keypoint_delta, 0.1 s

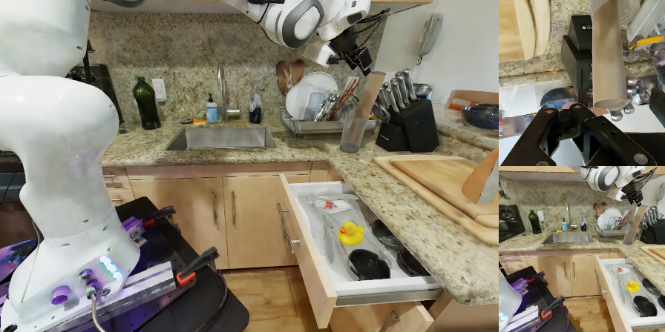R 366 19 727, 71 63 31, -22 -22 95, 66. Camera 346, 0 46 89, 100 0 0

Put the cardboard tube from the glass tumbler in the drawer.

R508499508504496496503492505
